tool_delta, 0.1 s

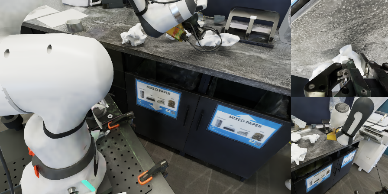R 245 355 742, 57 77 28, -48 3 88, 19. Camera 436, 0 70 71, 100 0 0

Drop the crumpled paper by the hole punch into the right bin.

R468496459496523499481
